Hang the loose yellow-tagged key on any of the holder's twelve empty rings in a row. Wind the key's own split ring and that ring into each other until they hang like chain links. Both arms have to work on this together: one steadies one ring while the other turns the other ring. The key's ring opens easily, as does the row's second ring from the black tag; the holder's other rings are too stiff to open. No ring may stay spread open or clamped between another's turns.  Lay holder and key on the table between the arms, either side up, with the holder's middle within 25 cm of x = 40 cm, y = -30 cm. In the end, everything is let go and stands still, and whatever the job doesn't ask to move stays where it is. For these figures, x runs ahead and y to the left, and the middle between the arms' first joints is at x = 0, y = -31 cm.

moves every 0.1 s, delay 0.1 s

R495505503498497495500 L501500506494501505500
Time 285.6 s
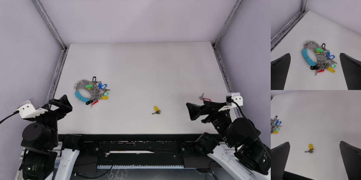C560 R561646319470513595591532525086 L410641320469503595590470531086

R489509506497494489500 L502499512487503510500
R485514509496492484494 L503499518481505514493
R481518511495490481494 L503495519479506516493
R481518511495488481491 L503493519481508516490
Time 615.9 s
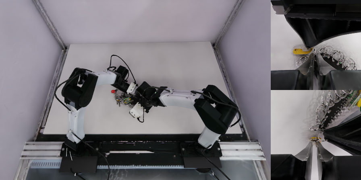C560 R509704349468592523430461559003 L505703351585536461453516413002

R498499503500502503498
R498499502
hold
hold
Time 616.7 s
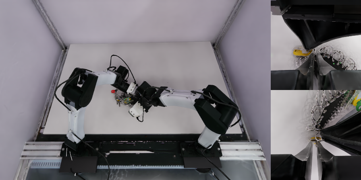C560 R508704349466591524432458560003 L505703351585536461453516413002

hold
hold
R500500499499501500498
R500501499
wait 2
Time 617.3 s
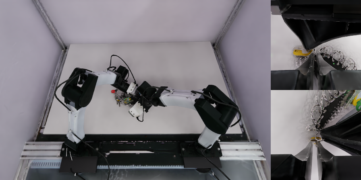C560 R508704349465591524432458561003 L505703351585536461453516413002

hold
hold
hold
R499500498
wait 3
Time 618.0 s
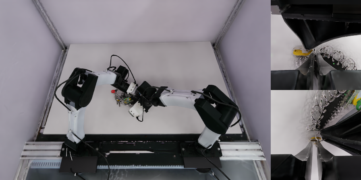C560 R508704349465591524433458561003 L505703351585536461453516413002

hold
hold
R499500499
hold
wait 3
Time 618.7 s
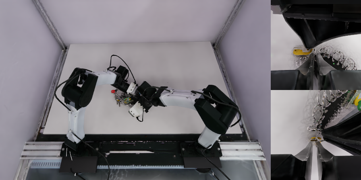C560 R508704349466591523433459562003 L505703351585536461453516413002

R498499501
R498499501
R498499501
hold
hold
R499499501
R499499501
hold
R499499501
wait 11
R500500502500499500498
R501499503501498499498
R501499503
R501499503
R501499503
R501499503
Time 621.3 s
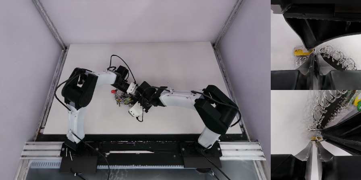C560 R508704349466591523432459561003 L505703351585536461453516413002

R501500503
R501500502
hold
hold
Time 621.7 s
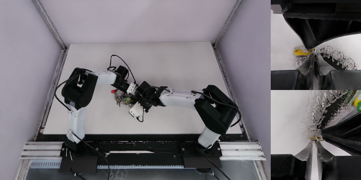C560 R508704349466591523431460560003 L505703351585536461453516413002

R501500502500499500498
R502499504500499499498
R502499504
R503501501
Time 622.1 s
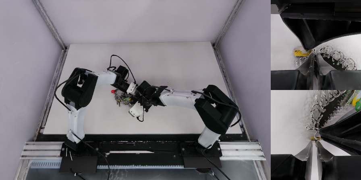C560 R508702350466591524430458558003 L505703351585536461453516413002

R505505498
R506507496
R506507496
R506507496
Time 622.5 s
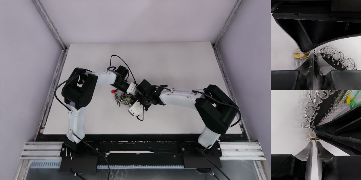C560 R507702351465590525430457558003 L505703351585536461453516413002

R506507496
R506507496
R505506495
R504506495
R504506495
R503505496
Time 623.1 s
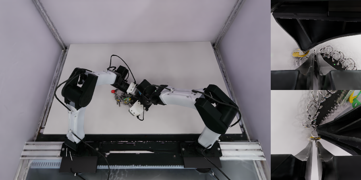C560 R508702351466591524430459558003 L505703351585536461453516413002

R502504497
R502503497
R502503498
R502502498
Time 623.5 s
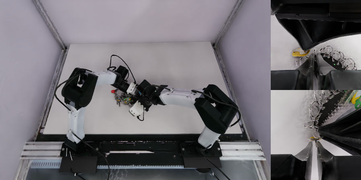C560 R508703350467591523430460558003 L505703351585536461453516413002

hold
hold
hold
R499498501
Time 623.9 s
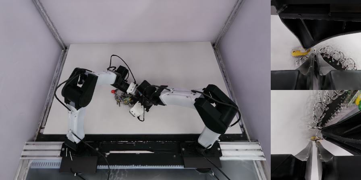C560 R509704350467592522429460559003 L505703351585536461453516413002

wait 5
R498499500501498500498
R497499498501496499498
R497499498501496499498
R497499499501496499498
R498499500501497499498
R498499500501497499498
R498499500501497499498
R497499500501497499498
R497499500
R497499500
R497499501
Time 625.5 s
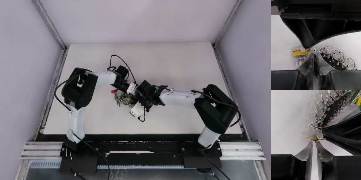C560 R509704350468592522428461557003 L505703351585536461453516413002

R498499501
R498498502
R498498502
R498497502
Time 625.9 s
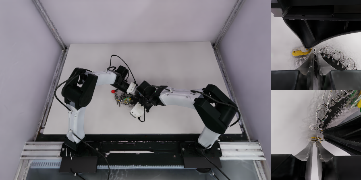C560 R509704349468592522427461556003 L505703351585536461453516413002

R499498502
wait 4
R500500500
R499500499
hold
hold
hold
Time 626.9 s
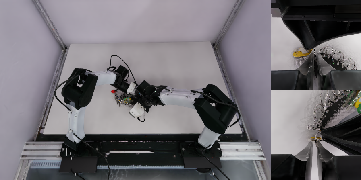C560 R508703349468592522427461556003 L505703351585536461453516413002

hold
hold
hold
R499500500500500500498
hold
hold
hold
hold
R499500499
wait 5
R499500498
R499500498
R499500498
R499500498
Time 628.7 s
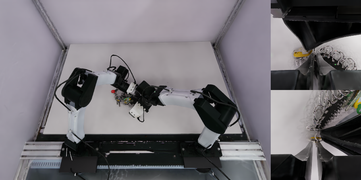C560 R508703349468592522427461556003 L505703351585536461453516413002

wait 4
R500501498499501500498
R500501499
hold
hold
hold
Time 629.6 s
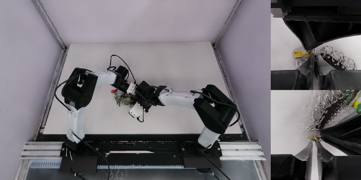C560 R508703349468592522428461557003 L505703351585536461453515413002

R500501499499501500498
R500501499498501501498
hold
hold
hold
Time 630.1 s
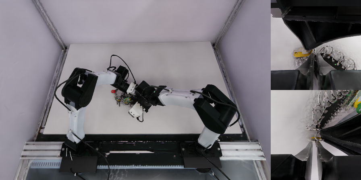C560 R508703349468592522428461558003 L505703351585536461453515413002

hold
R500501499499501501498
R501501498498502501498
R501501498
R501501498
hold
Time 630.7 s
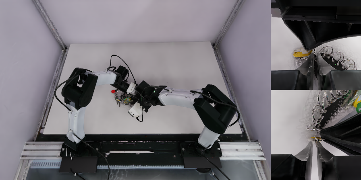C560 R508703349468592522429461559003 L505703351585536461453515413002

hold
hold
hold
hold
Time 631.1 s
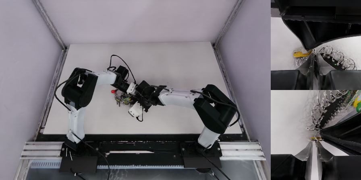C560 R508703349467592522430461560003 L505703351585536461453515413002

hold
R501501499499502500498
hold
hold
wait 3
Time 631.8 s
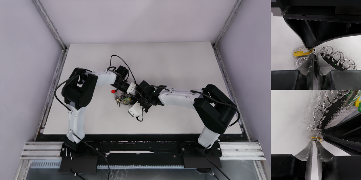C560 R508704349468592521431462561003 L505703351585536461453515413002

hold
L500499501
L501498500500500499499
L501497500
L501497500500501498499
L501497500
L501497500
L501497499
L501497500
L501497500
L501497500
L501497500
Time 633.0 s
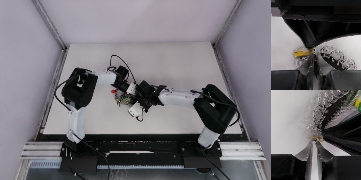C560 R508704349468592521431462562003 L505703351585536461453516413002

L501497500
L501497500
L501497500
L502497500
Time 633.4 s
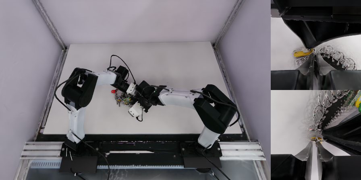C560 R508704348468592521431462562003 L505703351585536461453517414002

L502498500
L502498500
L501499500
hold
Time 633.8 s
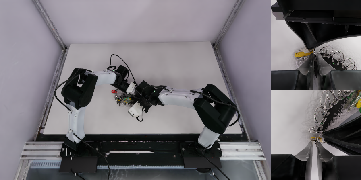C560 R508704349468592521431462562003 L505702351585535460453516413002

hold
L500502500
L499503501500499501499
L499503501
L500503501
L499503501
L499503501
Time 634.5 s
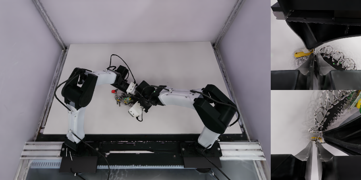C560 R508704349468592521431462562003 L505702351585535460453516413002

L499503501
L499503500
L499503500
L499503499
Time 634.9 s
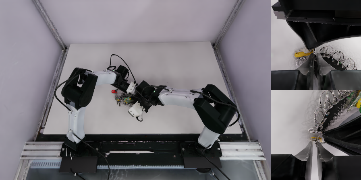C560 R508704349468592522431462562003 L505702351585535461453516413002

L499503499
L499503499
L499502499
L499502499
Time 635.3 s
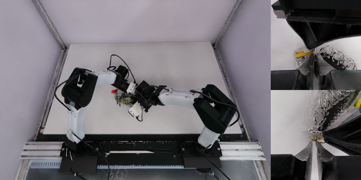C560 R509704349469592522431462562003 L505702351585535461453517413002

L499502498
L499502498
L499502498
L498501498
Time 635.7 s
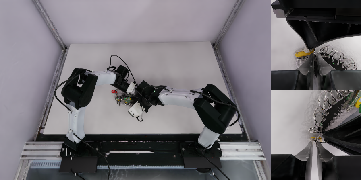C560 R509704349468592522431462562003 L505702352585535461453518413002

L498501498
L498501498
L499501498
L499501498
L499501498
L499501498
L499501498
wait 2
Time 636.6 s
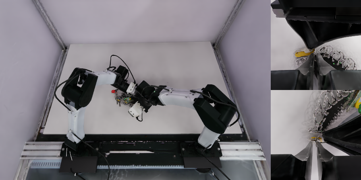C560 R508704349468592521431462562003 L505702351585535461453517413002

hold
hold
hold
hold
hold
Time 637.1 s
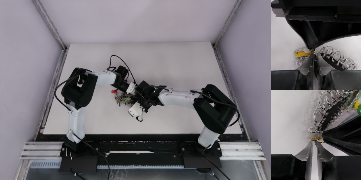C560 R508704348467592521431462561003 L505703351585535461453517413002

R502500501
R503500501
R504500501
R505501500
R505501499
R506501499
R506502499
R506502499
R506502499
R506502499
R506502499
R506501499
R506500499
R506500499
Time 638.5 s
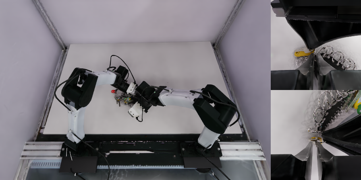C560 R508704348466592521431461561003 L505703351585536461453517413002

R506500499
R505500499
R504499499
R504499499
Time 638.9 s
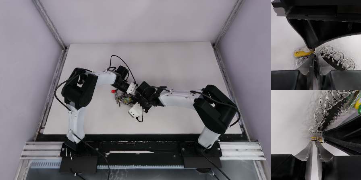C560 R508704348466592521431461561003 L505703351585536461453517413002

R504500499
R503501500
R502501500
hold
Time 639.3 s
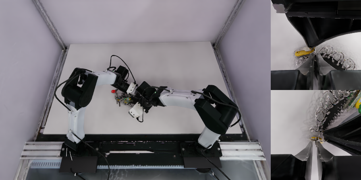C560 R508704348467592521431461561003 L505703351585536461453517413002

hold
hold
hold
hold
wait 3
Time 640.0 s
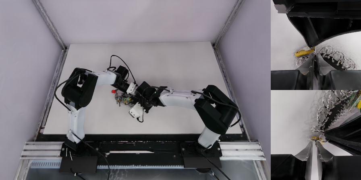C560 R509704348467592521431462561003 L505703351585536461453517413002

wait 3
R500500502
R501500503
R500499504
R499499505
R498499505
R497499505
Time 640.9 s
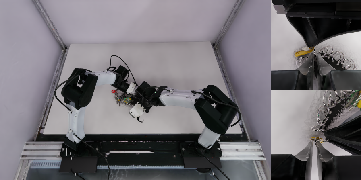C560 R509704348468592521430462561003 L505703351585536461453517413002

R496499505
R497500504
R498501503
R499502502
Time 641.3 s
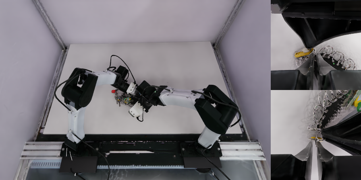C560 R508703349467592522431461561003 L505703351585536461453517413002

R499502502
R499502502
R499502502
R499502501
hold
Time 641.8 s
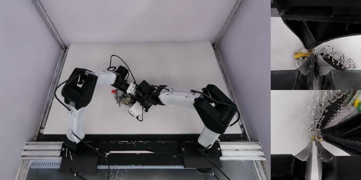C560 R508704349468592521431462561003 L505703351585536461453517413002

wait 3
R499500500500499500498
R499500500500498499498
hold
hold
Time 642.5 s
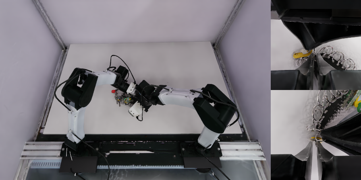C560 R508704350468592521430462561003 L505703351585536461453517413002

hold
hold
hold
hold
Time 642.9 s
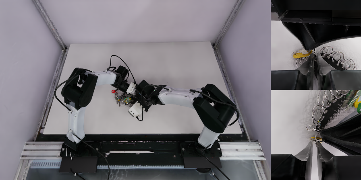C560 R508704349468593521429462560003 L505703351585536461453517413002

hold
hold
R500500500499501500498
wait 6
R499500500499500500498
hold
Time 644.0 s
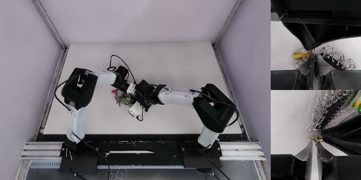C560 R508704349469593520429463560003 L505703351585536461453517413002

hold
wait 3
R500500499499502500498
R500500499498504501498
R500500499498504501498
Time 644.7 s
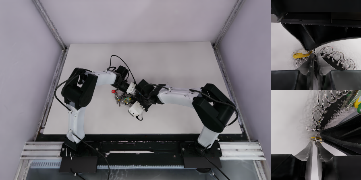C560 R508704350469593520430463561003 L505703351585536461453517413002

hold
hold
hold
hold
